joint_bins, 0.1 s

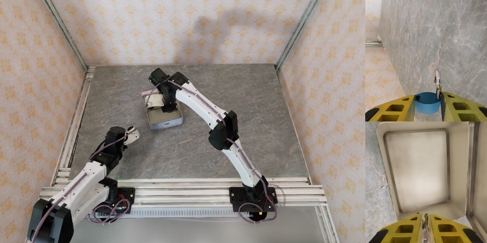R joints 47 140 146 -80 3 -54, 369 71 142, 23 17 -96, 95 15 26, 4. L joints -16 46 16 -11 -26 55, 260 294 89, 78 20 -59, -49 -38 -78, 23. Camera -169 3 955, 49 -1 -87, -1 -100 0

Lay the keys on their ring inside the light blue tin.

129 135 138 125 128 128 0 128 128 128 128 128 128 32
